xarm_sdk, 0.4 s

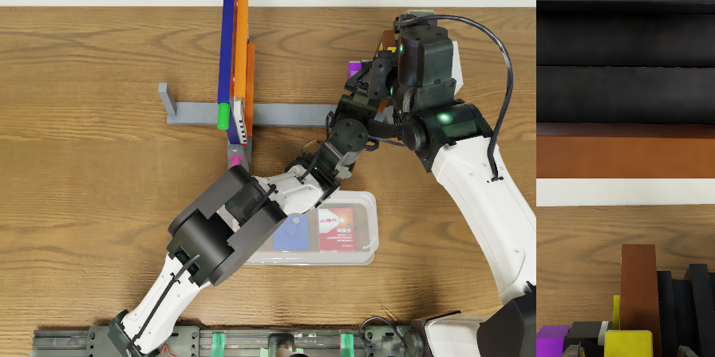R 454 -180 255, 82 -2 -57, -3 -100 0, 34. L 469 -157 169, 93 -36 1, 1 -1 -100, 69. Camera 22 31 890, 33 -1 -94, 0 -100 1
right.set_servo_cartesian([453.6, -179.7, 254.8, -179.7, -55.1, -1.8])
right.set_gripper_position(301)
left.set_servo_cartesian([468.9, -156.9, 168.7, -89.3, -0.2, -111.0])
left.set_gripper_position(623)

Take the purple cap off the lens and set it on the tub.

right.set_servo_cartesian([453.7, -179.6, 254.6, -179.7, -55.1, -1.8])
left.set_servo_cartesian([469.1, -153.3, 174.6, -88.8, -0.8, -109.6])
left.set_gripper_position(627)
